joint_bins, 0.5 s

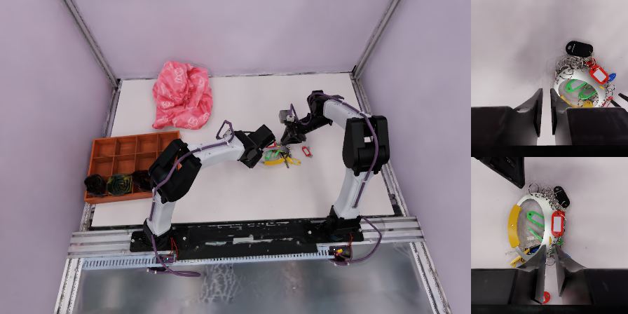R joints 4 114 79 -57 -53 -91, 349 -163 66, -7 80 -59, 100 8 -1, 15. L joints -53 115 81 -39 -19 -99, 285 -42 37, 43 -3 -90, 67 -66 34, 12. Camera -177 47 947, 47 -2 -89, -5 -100 0

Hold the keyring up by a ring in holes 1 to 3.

128 128 128 128 128 128 44 128 128 128 128 128 129 31
